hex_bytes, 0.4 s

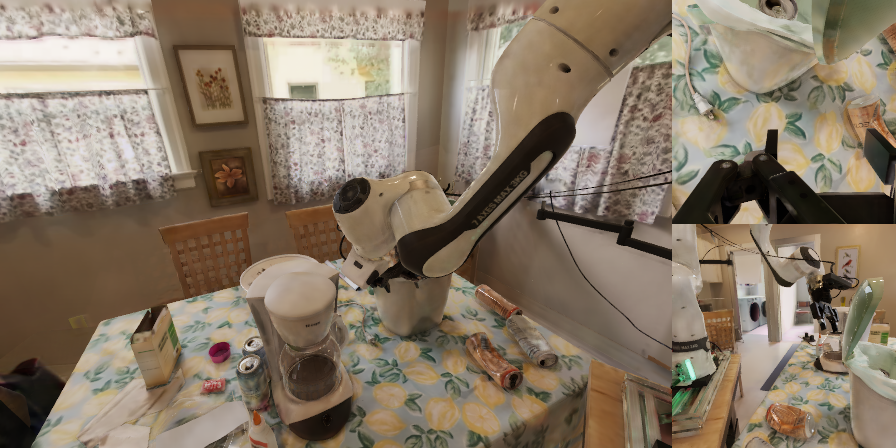R 136 398 584, 35 82 46, 93 -28 -22, 66. Camera 662, -2 36 93, 100 7 0

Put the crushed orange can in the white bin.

55EB2AB378D09C472D186
